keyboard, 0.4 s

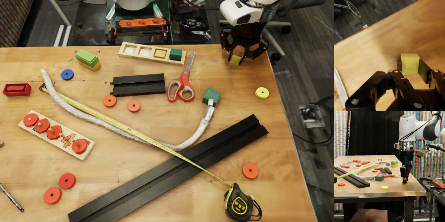R 212 519 456, 0 100 0, 91 0 -42, 27. Camera 541, -1 89 46, 100 1 0

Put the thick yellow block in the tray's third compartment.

> a17 r32 w3 q1 x27
